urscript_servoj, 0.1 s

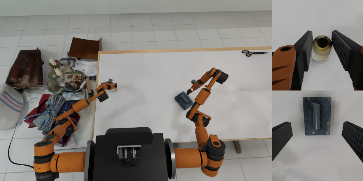R joints 146 -78 -64 -80 -11 130 -64, 516 -477 217, 12 7 -99, 52 -85 0, 71. L joints -122 -81 151 -84 -7 64 -43, 671 143 105, 58 -21 -79, -34 -94 0, 29. Camera -82 -19 1359, 48 -2 -88, -4 -100 1
servoj([2.5459, -1.3653, -1.1211, -1.3998, -0.1922, 2.2765, -1.1110]) # right
rq_move(6) # right
servoj([-2.1353, -1.4221, 2.6417, -1.4606, -0.1205, 1.1118, -0.7528]) # left
rq_move(152) # left

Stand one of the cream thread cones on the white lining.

rq_move(0) # right
servoj([-2.1235, -1.4308, 2.6337, -1.4496, -0.1085, 1.1074, -0.7514]) # left
rq_move(192) # left
